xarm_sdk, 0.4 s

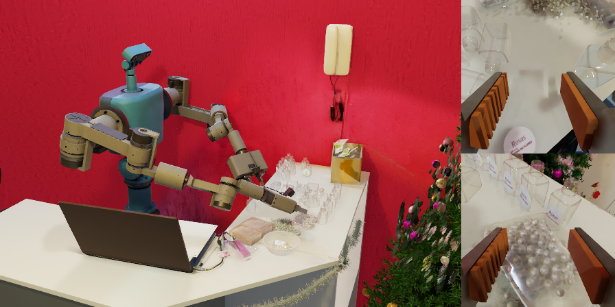R 733 -150 53, 72 52 -46, 65 -74 17, 40. L 555 -59 63, 58 -45 -68, -63 -78 -2, 34. Camera 1028 -1679 821, -32 88 -34, 94 34 0
right.set_servo_cartesian([732.9, -149.8, 53.1, 159.3, -60.5, 59.3])
right.set_gripper_position(496)
left.set_servo_cartesian([554.7, -59.4, 62.5, -178.5, -47.2, -40.1])
left.set_gripper_position(421)

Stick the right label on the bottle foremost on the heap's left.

right.set_servo_cartesian([732.9, -149.8, 53.2, 159.4, -60.5, 59.3])
right.set_gripper_position(481)
left.set_servo_cartesian([543.7, -22.3, 49.6, -179.8, -35.4, -34.5])
left.set_gripper_position(425)
